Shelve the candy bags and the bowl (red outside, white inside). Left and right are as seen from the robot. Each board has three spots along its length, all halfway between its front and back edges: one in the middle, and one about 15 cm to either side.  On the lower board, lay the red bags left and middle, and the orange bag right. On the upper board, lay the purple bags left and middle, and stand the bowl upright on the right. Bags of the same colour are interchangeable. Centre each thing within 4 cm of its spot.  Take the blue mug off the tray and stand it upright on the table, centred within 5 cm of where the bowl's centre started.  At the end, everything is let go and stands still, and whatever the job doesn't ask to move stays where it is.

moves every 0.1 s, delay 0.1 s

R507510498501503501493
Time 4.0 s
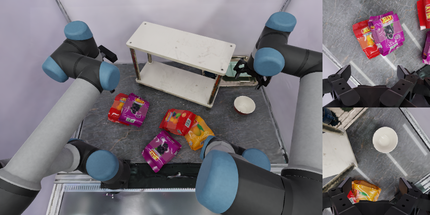C560 R586660373501600500575499434085 L429660372499600501577501436085

R513519496502506501493
R524536493504511503479
R530546491505513503485
R535555489506515504471
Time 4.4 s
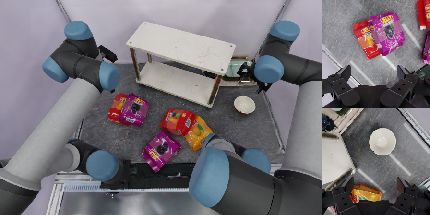C560 R591668372499600503569503428071 L429660372499600501577501436085

R536556488506516503484
R536557488507516503478
R536558489507517502491
R531557492507515504492
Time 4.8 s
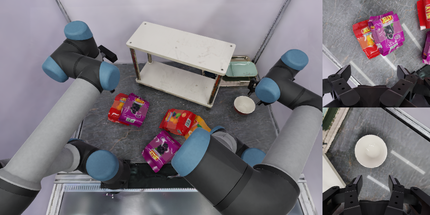C560 R605688368497599512553512416044 L429660372499600501577501436085

R528557494507515505500
R517546498506511507500
R509537500505508507500
R501519501502504505500
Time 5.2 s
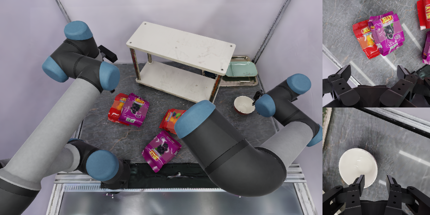C560 R614706367494598521538522410040 L429660372499600501577501436085

R499510499501502503500
R498502499
R498501499
R498502499
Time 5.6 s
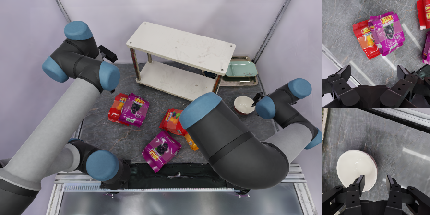C560 R614709367491597523535525409040 L429660372499600501577501436085

R499501499
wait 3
R498512502
R496524504
R495531506499500500491
R496529506499500500491
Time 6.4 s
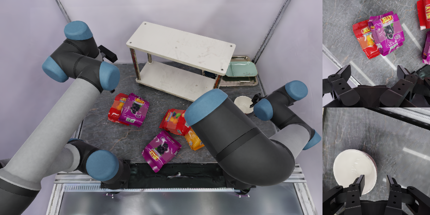C560 R613714368491597523534525409040 L429660372499600501577501436085

R497526506500500500486
R497525505500500500495
R498515503500500500469
R499506501500500500474
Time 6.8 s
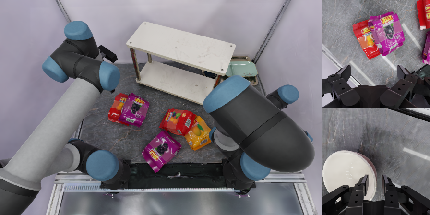C560 R613723370491597523534524409026 L429660372499600501577501436085

R500499500500500500474
R499500500500500500484
R499489500500500500493
R499479500500500500493
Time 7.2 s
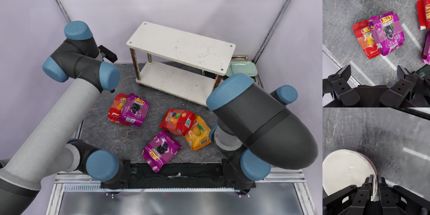C560 R612724370491597523534524409007 L429660372499600501577501436085

R500471500500500500493
R501473500
R501482501
R501491501
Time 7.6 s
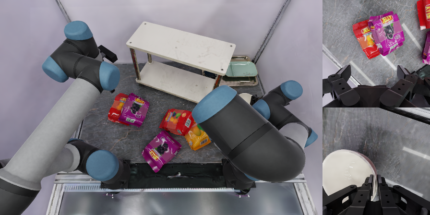C560 R612715370491597522534524409007 L429660372499600501577501436085

R501498501
R502499501
R501499501
R501499501
hold
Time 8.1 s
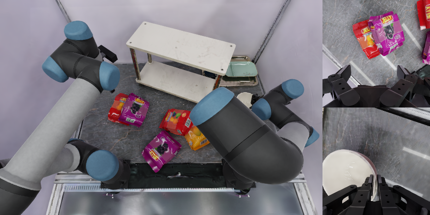C560 R612714370491597522534524409007 L429660372499600501577501436085

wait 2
R499487501500498500493
R498474502500497499493
R494453505500494499493
R491442507500493499493
R489433510500491500493
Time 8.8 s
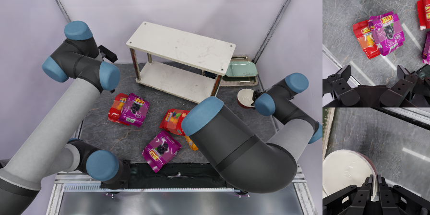C560 R611703371491597522539524411007 L429660372499600501577501436085

R489432512500490500493
R490431514500489500493
R492431515501488500493
R494431517501487500493
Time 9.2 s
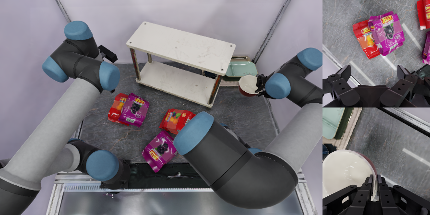C560 R607678375488597521549524416007 L429660372499600501577501436085

R495432519500487501493
R492433521499486501493
R490435522499485502493
R479439523500484501493
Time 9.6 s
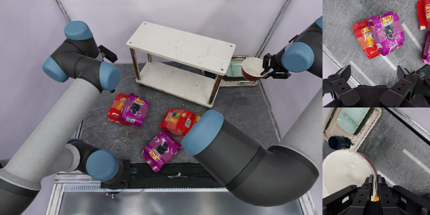C560 R605654382484597518562524426007 L429660372499600501577501436085

R471443524500485500493
R457452525500485499493
R451459527500485499493
R442472528500485499493
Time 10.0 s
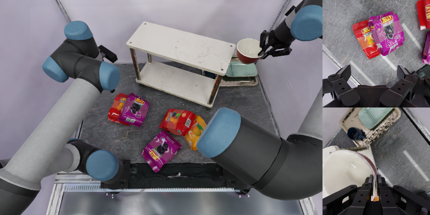C560 R593634391481597515576524439007 L429660372499600501577501436085

R440479529500486499493
R439491528500487500493
R440497527500488500493
R452505521500491500493
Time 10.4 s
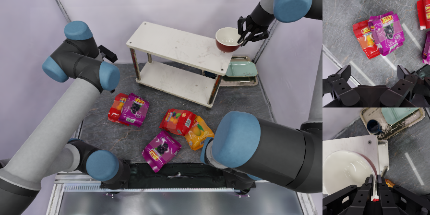C560 R572627401479597512585524453007 L429660372499600501577501436085

R464507516499493500493
R483516508499496500493
R493523503
R500524500
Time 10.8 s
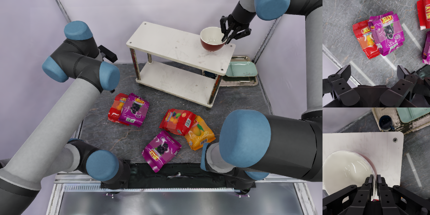C560 R560630406478597509589524460007 L429660372499600501577501436085

R500519500
R500510500
R500505499
hold
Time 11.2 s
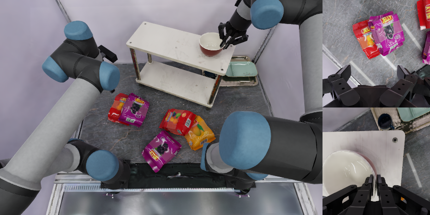C560 R560636406478597509589524461007 L429660372499600501577501436085

hold
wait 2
R500500500500500500517
R500500500500500500517
R503487498500500500521
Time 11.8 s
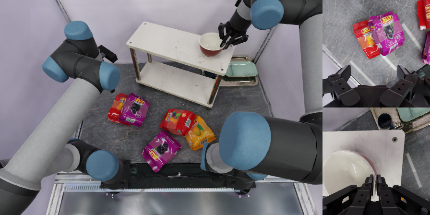C560 R560636406478597509589524461012 L429660372499600501577501436085

R506474497500500500511
R510460499502500500506
R512457503504500499500
R513464513509500496500
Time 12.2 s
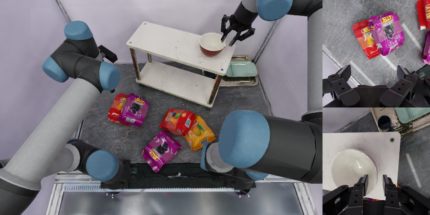C560 R562627405478597510589524461029 L429660372499600501577501436085

R513474521512500494500
R508488517509501496500
R504495507504501498500
hold
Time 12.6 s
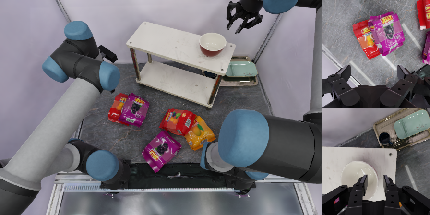C560 R566618411483596522590524463029 L429660372499600501577501436085

hold
hold
hold
R505507509501495500500
R509514517502491499500
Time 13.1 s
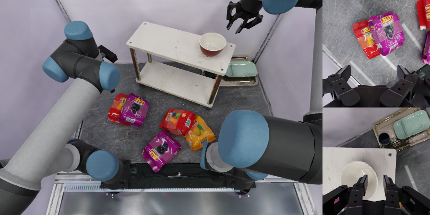C560 R566618411484596522590524464029 L429660372499600501577501436085

R518527532504484498500
R522534540505481497500
R527542548506477496500
R527545550506477495500
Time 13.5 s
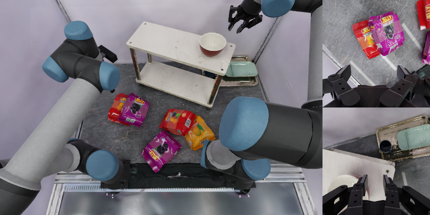C560 R572627422482595524596522483029 L429660372499600501577501436085

R527549550506477493500
R525550550505478493500
R522554547505478492500
R521556545505478491500
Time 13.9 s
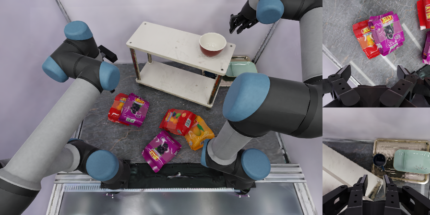C560 R581644440483595526598515513029 L429660372499600501577501436085

R516563535508477491500
R512567527511477492500
R504572515514477497500
R499573509515478500500
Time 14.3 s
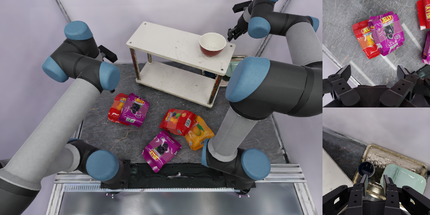C560 R586666453484593532591501541029 L429660372499600501577501436085

R492574503515480504500
R488574502515482506500
R485568503514485507500
R483564504513486505500
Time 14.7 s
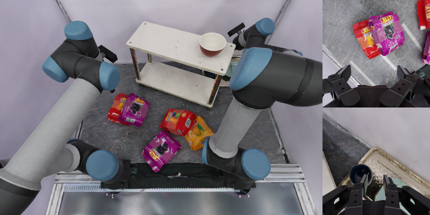C560 R583692455470585544578495562029 L429660372499600501577501436085

R485548504510490503500
R488537504507493501500
R495518502503498501500
R498510501
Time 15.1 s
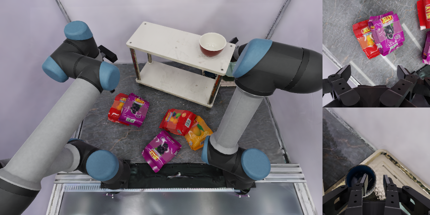C560 R578708456462578550571490570029 L429660372499600501577501436085

R500502499
hold
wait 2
R497511504
R495521507
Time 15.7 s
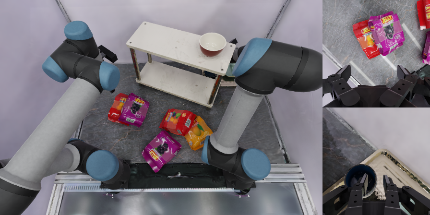C560 R578710456461577550571490570029 L429660372499600501577501436085

R493527509
R494524508
R494522508
R495521508
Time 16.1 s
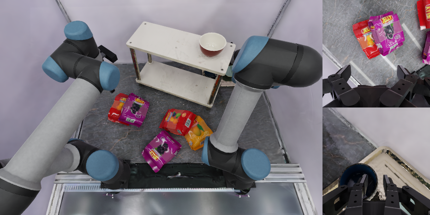C560 R576718459461577550571490570029 L429660372499600501577501436085

R497513505500500499470
R499505503500500499470
R500499501500500500472
R500499501500499500487
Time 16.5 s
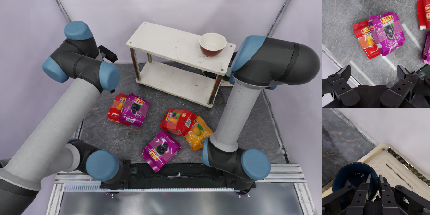C560 R575722460462578550571490570012 L429660372499600501577501436085

R500489501500499500489
R500480501500500500489
R500474501500500500489
R500475501
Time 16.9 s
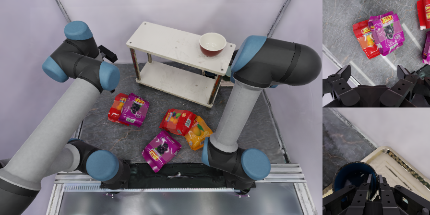C560 R575719460461578550571490570011 L429660372499600501577501436085

R500483501
R500491501
R500497501
R500497501
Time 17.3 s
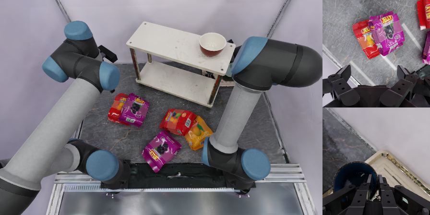C560 R575714460461578549570490570011 L429660372499600501577501436085

R500498501
hold
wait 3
R506493498502508502490
R513486495503516504490
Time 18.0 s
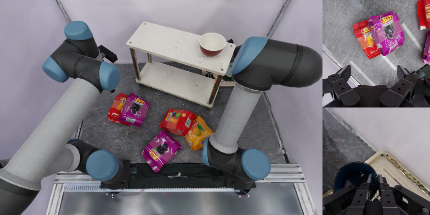C560 R575713461461577550571490570011 L429660372499600501577501436085

R531483486502528503490
R545485479500533500490
R554488470498536498490
R553488466497535498490
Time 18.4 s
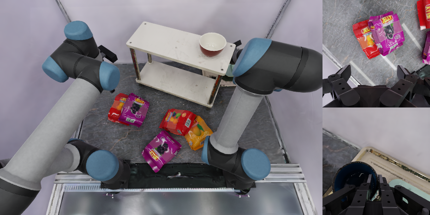C560 R586708456479576562590490543011 L429660372499600501577501436085

R546491458497529499490
R541493453497524499490
R532499447499514499490
R527501444500508500490
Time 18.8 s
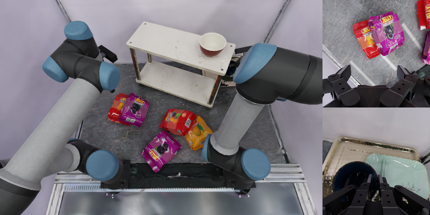C560 R603704441502578563599490510011 L429660372499600501577501436085

R520505441501501500490
R517506441501498501490
R513508440500495500490
R513509440500494500490
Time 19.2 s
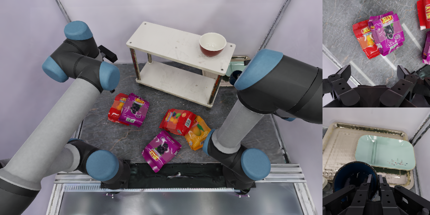C560 R610706420503577563599490508011 L429660372499600501577501436085

R511511440500492500490
R511513441500491500490
R508518448500487500490
R506522456500484500490
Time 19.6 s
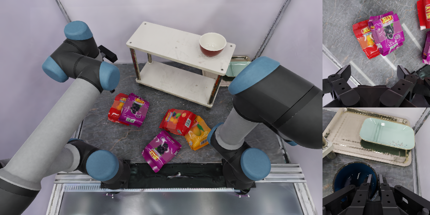C560 R614709399496577563598490519011 L429660372499600501577501436085

R503528475500488500490
R501531489500495500490
R499527499
R499520499
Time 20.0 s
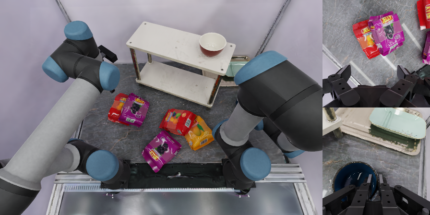C560 R616719391489577563595489531011 L429660372499600501577501436085

R499510499
R498506499
R498502499
R498502499
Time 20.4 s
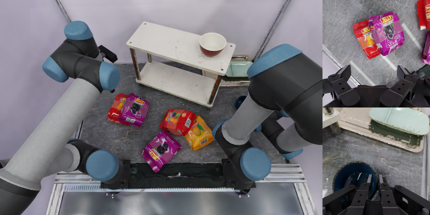C560 R616722391489577563595489530011 L429660372499600501577501436085

R499502498
R499502498
hold
hold
hold
